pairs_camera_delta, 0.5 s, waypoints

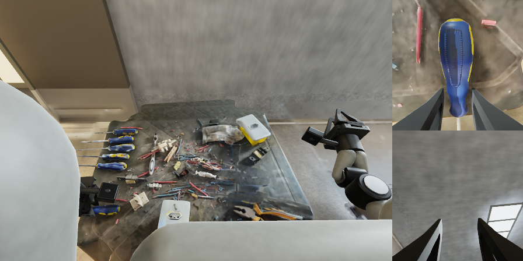R 426 -43 589, 16 -78 61, 0 -62 -79, 38. L -293 224 549, 12 70 71, 0 71 -70, 29. Base. Camera 567, -1 -69 -72

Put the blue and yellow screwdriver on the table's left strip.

R: position x=+0 y=+0 z=+0 rotation rx=+0.1 ry=-0.1 rz=+0.0 grip=+1 | L: position x=+2 y=-45 z=-47 rotation rx=-0.4 ry=+0.7 rz=+0.3 grip=+1 | base forward=+0 left=+0 turn_left=+0.0
